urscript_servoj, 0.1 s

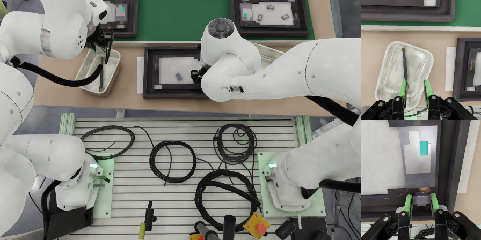R joints 30 -9 17 -148 3 140 44, 299 -97 38, 0 0 -100, 2 -100 0, 28. L joints 0 -36 -19 -153 -11 128 -11, 378 286 159, 17 0 -99, 1 -100 0, 27. Camera -144 10 973, 31 0 -95, 0 -100 0
servoj([0.5235, -0.1634, 0.2917, -2.5910, 0.0605, 2.4423, 0.7710]) # right
rq_move(167) # right
servoj([-0.0014, -0.6284, -0.3389, -2.6775, -0.1865, 2.2426, -0.1910]) # left
rq_move(170) # left

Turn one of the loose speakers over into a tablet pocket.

servoj([0.5242, -0.1725, 0.2898, -2.5899, 0.0637, 2.4320, 0.7675]) # right
rq_move(119) # right
rq_move(171) # left
